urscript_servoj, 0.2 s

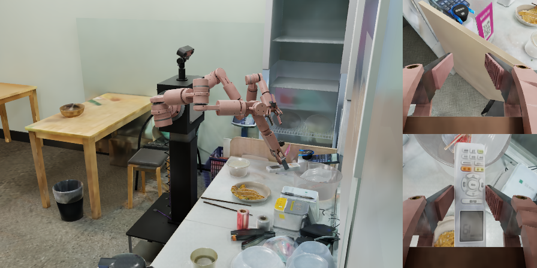R joints 13 50 -13 -62 100 58 3, 654 -330 163, 46 15 -88, 53 -83 13, 46. L joints -127 -91 108 -128 -28 108 -10, 535 173 205, 46 -56 -70, -77 -64 1, 49. Torso joints 50. Base. Camera 841 -1984 912, -32 88 -34, 94 34 0
servoj([0.2355, 0.8677, -0.2262, -1.0887, 1.7378, 1.0176, 0.0497]) # right
rq_move(111) # right
servoj([-2.2202, -1.5925, 1.8897, -2.2345, -0.4960, 1.8873, -0.1699]) # left
rq_move(103) # left
set_torso([0.050])
set_base([0.000, 0.000, 0.0000])

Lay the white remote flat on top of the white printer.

servoj([0.2300, 0.9493, -0.2407, -0.9132, 1.6833, 1.0733, 0.2422]) # right
rq_move(144) # right
rq_move(100) # left
set_base([0.000, 0.000, -0.0003])
